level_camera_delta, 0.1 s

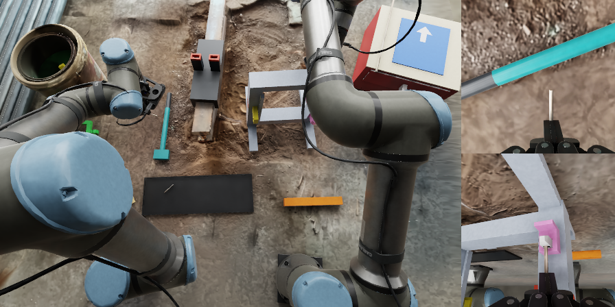R 251 708 428, -26 53 -81, 95 0 -30, 2. L -345 798 395, -11 99 -7, -36 -10 -93, 2. Camera 831, -4 96 27, 100 4 0

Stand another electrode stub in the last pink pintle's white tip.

R501510500500500500498 L500500500500500500498
